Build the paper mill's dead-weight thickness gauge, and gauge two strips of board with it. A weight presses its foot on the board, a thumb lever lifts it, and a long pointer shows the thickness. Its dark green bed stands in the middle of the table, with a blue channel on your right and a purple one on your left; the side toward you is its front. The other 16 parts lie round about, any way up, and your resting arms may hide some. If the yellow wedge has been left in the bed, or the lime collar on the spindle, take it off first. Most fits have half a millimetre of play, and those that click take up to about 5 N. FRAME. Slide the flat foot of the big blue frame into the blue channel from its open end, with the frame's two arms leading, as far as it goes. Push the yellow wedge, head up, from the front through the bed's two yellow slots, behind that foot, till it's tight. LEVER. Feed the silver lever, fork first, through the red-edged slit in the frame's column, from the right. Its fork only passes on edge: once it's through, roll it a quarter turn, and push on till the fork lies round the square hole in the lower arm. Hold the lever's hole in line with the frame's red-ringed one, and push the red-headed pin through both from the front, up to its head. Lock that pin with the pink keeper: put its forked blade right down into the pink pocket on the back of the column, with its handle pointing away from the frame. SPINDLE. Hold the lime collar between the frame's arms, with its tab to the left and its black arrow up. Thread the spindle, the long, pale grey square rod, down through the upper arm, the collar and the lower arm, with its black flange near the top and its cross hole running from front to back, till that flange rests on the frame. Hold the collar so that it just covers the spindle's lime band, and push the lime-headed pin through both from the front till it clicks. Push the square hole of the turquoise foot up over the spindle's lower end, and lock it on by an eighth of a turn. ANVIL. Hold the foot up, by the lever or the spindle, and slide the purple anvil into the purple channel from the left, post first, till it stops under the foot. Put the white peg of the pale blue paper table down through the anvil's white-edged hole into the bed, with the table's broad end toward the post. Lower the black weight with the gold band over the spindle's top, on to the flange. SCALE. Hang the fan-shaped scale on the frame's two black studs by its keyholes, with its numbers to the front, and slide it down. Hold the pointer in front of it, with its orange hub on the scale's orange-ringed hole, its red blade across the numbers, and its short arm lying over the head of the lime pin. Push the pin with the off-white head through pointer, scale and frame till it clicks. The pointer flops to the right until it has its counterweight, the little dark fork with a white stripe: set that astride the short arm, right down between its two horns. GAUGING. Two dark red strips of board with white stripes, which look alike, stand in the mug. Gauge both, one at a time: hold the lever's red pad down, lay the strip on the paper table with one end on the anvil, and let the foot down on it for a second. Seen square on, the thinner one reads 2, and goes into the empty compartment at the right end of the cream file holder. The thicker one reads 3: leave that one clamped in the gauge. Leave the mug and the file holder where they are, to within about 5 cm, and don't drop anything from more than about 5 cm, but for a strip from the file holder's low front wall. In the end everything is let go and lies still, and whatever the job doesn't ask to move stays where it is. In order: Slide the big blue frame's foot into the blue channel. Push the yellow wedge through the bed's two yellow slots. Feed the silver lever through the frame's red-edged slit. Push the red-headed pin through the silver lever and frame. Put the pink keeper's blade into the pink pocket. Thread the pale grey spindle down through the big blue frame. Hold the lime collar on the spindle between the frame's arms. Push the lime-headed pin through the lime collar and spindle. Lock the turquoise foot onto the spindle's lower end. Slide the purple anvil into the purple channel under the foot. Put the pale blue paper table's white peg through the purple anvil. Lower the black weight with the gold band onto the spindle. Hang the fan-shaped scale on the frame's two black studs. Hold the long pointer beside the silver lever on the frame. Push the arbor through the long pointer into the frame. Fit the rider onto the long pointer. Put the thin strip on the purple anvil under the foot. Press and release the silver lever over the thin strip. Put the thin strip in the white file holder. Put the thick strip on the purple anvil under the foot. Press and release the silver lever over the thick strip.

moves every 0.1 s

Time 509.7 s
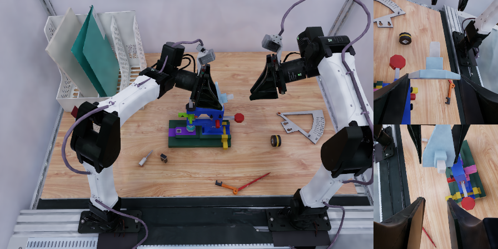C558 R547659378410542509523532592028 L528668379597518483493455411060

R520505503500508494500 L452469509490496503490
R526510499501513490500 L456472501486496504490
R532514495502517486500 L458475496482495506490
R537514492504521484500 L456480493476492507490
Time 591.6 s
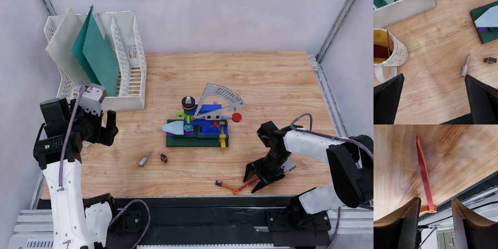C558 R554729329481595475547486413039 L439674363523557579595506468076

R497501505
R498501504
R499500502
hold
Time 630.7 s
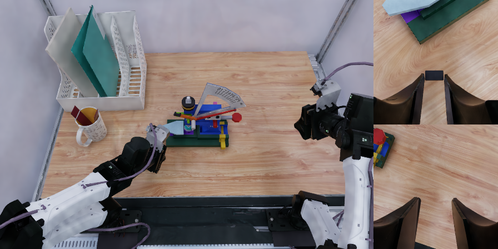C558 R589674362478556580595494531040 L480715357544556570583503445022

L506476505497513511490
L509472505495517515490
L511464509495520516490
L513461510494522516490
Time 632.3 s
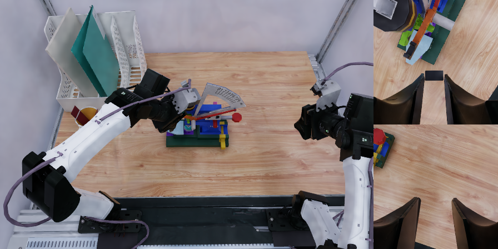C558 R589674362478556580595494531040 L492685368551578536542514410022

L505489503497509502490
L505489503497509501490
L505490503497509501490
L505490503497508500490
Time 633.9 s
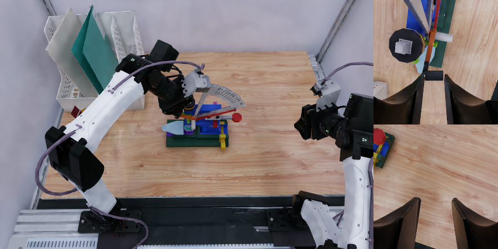C558 R589674362478556580595494531040 L497676374554582518517510402022

L505492499494511499490
L506491500493511499490
L506491501494511498490
L506492500494510498490
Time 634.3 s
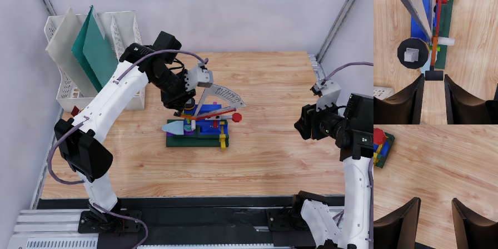C558 R589674362478556580595494531040 L499673376555583511509507401022

L504494498494508498490
L503494498495507498490
L503495497495506498490
L503496498495506498490
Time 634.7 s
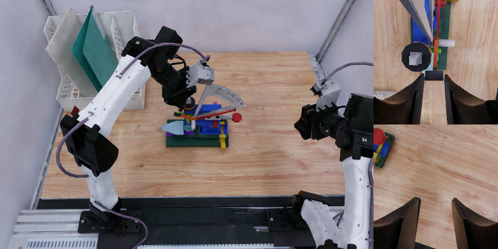C558 R589674362478556580595494531040 L500672377556582507504506400022

L503496499495505498490
L504497500496505497490
L502500500496504497490
L501503499497503497490
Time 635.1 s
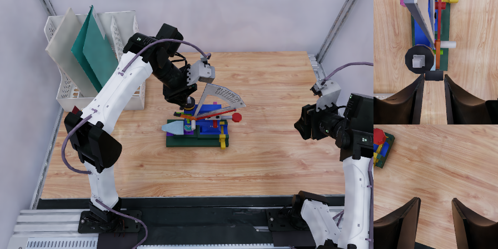C558 R589674362478556580595494531040 L501671378557582505501506400022

L500505499497502497490
L499508499497502498490
L498510498497502498490
L498508498498502497490
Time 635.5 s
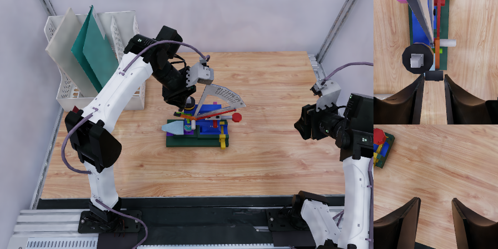C558 R589674362478556580595494531040 L500675378556583503501503400022

L499504498499502497490
L500500498500502496490
L500497497500501496490
L500496497501501495490
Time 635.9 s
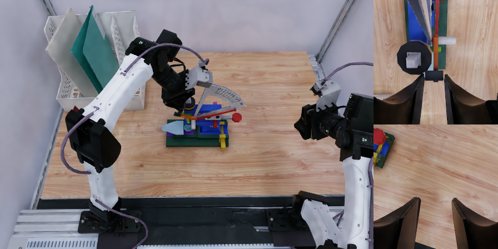C558 R589674362478556580595494531040 L499678377555584502501501400022

L501495498500501495490
L502493498501502495490
L502491498501502495490
L502491498501502495490
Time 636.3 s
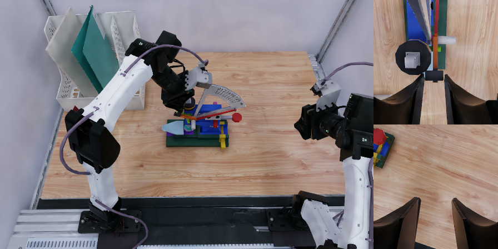C558 R589674362478556580595494531040 L499678377555583501501501400022

L502491498501501495490
L502492498501501496490
L502493498501501497490
L501497497
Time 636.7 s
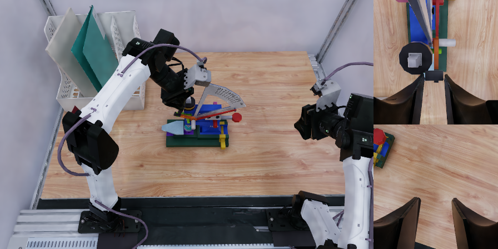C558 R589674362478556580595494531040 L499676377558581503500503400022

L500500498
L499502499
L499502499
L499502499
L499502499
L499502499
L499502499
L499502499
L499502499
L499502499
L499503499
L498504499499500500490
L498504499
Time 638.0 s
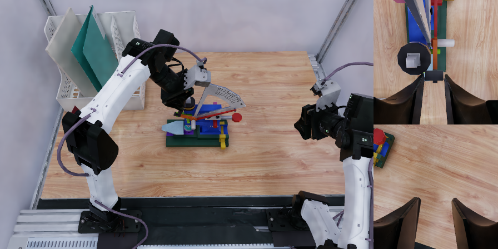C558 R589674362478556580595494531040 L499676377558581501500502400022

L498504500499500499490
hold
L500498501
L501497502
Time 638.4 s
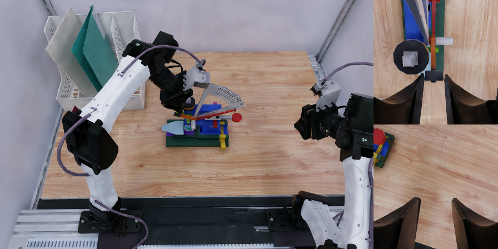C558 R589674362478556580595494531040 L499678376558581500500500400022

L501496502
L501496502
L501496502
L501497502
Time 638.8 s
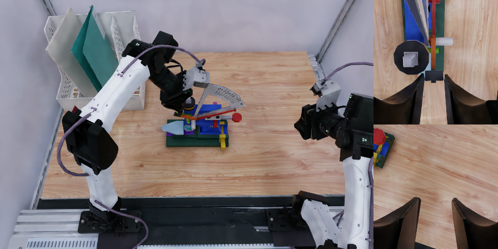C558 R589674362478556580595494531040 L499677377559581500500500400022

L501497501
L500498501
hold
hold
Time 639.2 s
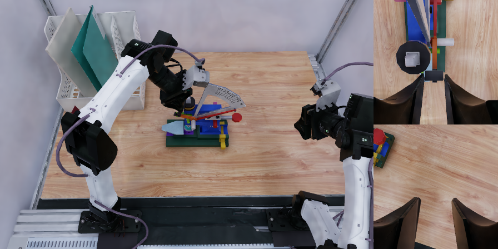C558 R589674362478556580595494531040 L499677377559580501500502400022

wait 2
L500502500
L500503501500500500490
L499504501
L499505501
L499504501
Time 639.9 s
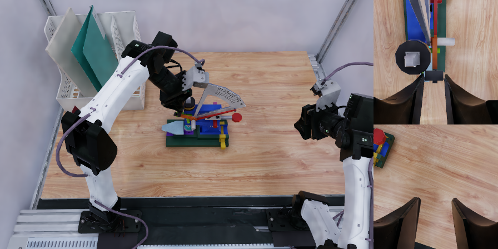C558 R589674362478556580595494531040 L498678377559581501500501400022

L499503500
L499502500
L499502500501501499490
L499503501
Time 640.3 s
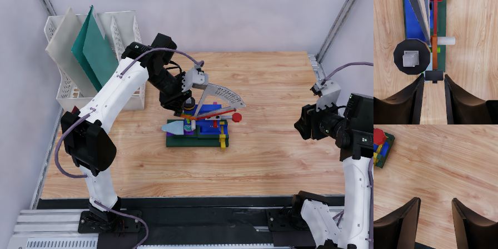C558 R589674362478556580595494531040 L498679377559581501500502400022

L499504501
L498506501
L498506500
L498506500
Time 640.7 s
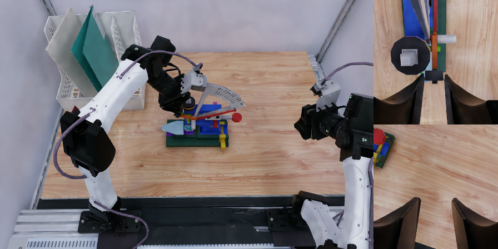C558 R589674362478556580595494531040 L497682377559581501499501400022

L498505500
L499504501
L499504501
L498504500
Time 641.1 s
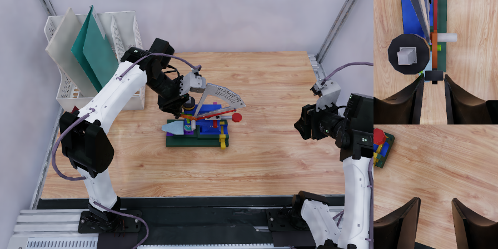C558 R589674362478556580595494531040 L496683377559580501499502400022

L498505499
L499503499
hold
hold
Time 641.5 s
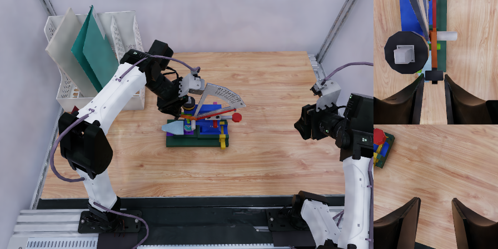C558 R589674362478556580595494531040 L496684377560580501499502400022

hold
hold
hold
L501500500500500496490
L502499501500501493490
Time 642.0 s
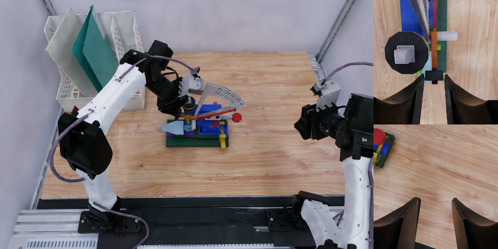C558 R589674362478556580595494531040 L496684377561580501499502400022

L501500502500501491490
L501500503501501490490
L501501502501501490490
L501501501501501490490
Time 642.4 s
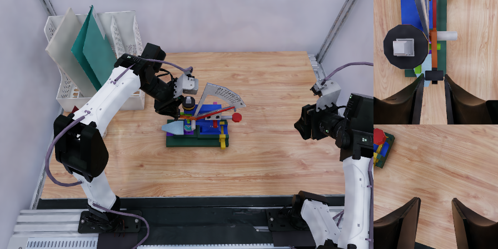C558 R589674362478556580595494531040 L495685377567574501500502400022

L501500501501501490490
L501500502501501490490
L501501502501501490490
L501501502501502490490
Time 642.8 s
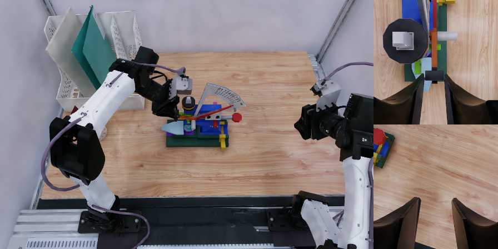C558 R589674362478556580595494531040 L494686377573568502500502400022

L501501502501502490490
L501501502500502489490
L501501501500501489490
L501501501500501489490
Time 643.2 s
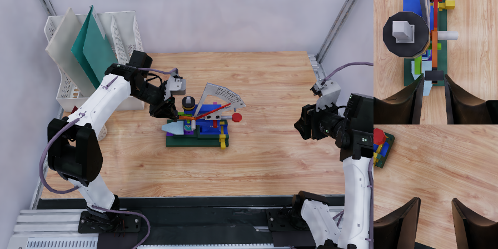C558 R589674362478556580595494531040 L493687377579561502500502400022

L502500500501501490490
L502499501501502490490
L502500501501502490490
L501501502500502489490
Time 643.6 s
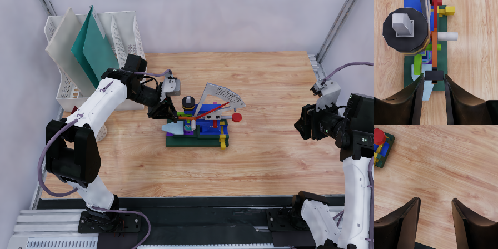C558 R589674362478556580595494531040 L493688377584555502500503400022

L501502501500501489490
L501501501500501489490
L502500500501501489490
L502499501501502489490
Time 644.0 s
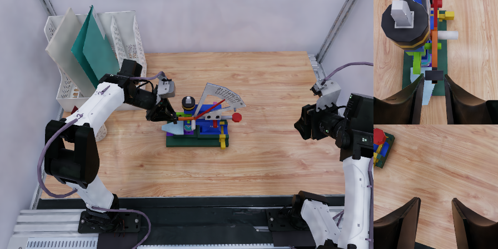C558 R589674362478556580595494531040 L492689377588547502501503400022

L502500501501502490490
L501501501500502490490
L501503500499501491490
L500504500498501491490
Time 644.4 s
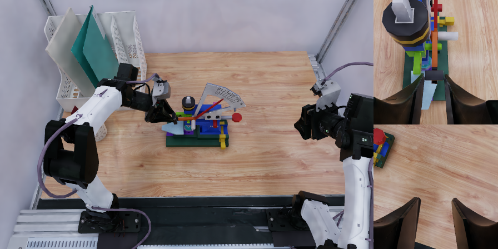C558 R589674362478556580595494531040 L492690377592540502501503400022

L501503500499501493490
L501502500499501494490
L502502500499501495490
L501503500498500496490
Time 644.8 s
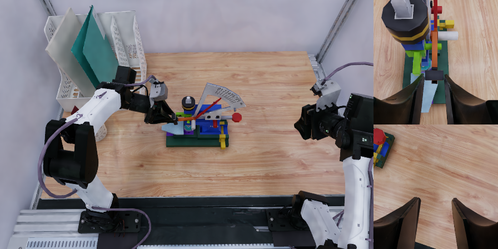C558 R589674362478556580595494531040 L492690377594535502501504400022

L501502500498500496490
L501502500498500496490
L501502499497500496490
L501502499497500496490
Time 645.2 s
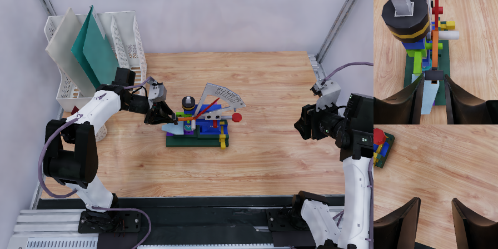C558 R589674362478556580595494531040 L492691377594533502501505400022

L501502498496500496490
L501502498496500497490
L501502498495500497490
L501502498495500498490
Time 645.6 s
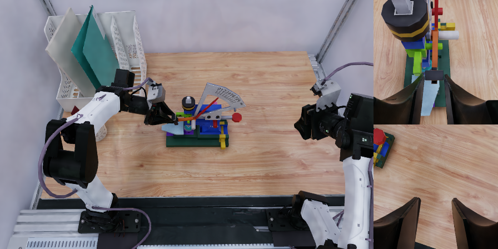C558 R589674362478556580595494531040 L492691377595531502501506400022

L501502498495500498490
L501502498495500499490
L501503498495500499490
L500503498495500499490
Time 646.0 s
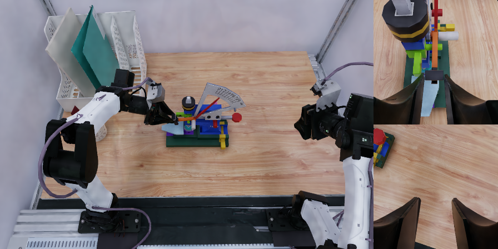C558 R589674362478556580595494531040 L492691377595530502501505400022

L500503499496500499490
L500503499497500500490
L500504499
L500504499
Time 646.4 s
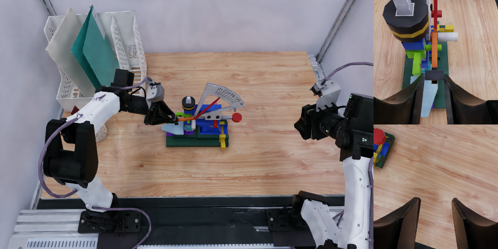C558 R589674362478556580595494531040 L492691377596529502501504400022

L500504499
L500502500
L500501500
hold
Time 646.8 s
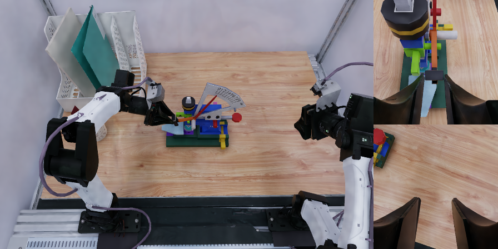C558 R589674362478556580595494531040 L492692377596529501501502400022

hold
hold
hold
L501499501501500500523
L501499501501500500523
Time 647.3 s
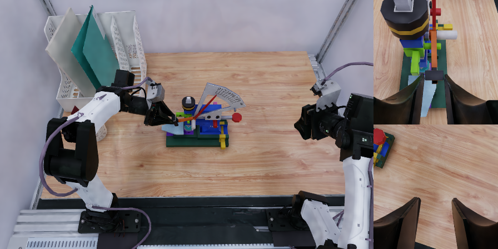C558 R589674362478556580595494531040 L492692377596529501501502400032

L501499501501500500522
hold
hold
hold
hold
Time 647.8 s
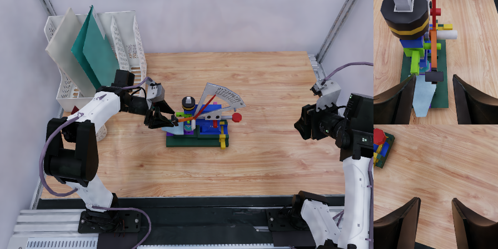C558 R589674362478556580595494531040 L492692377596529501501501400044

hold
hold
hold
hold
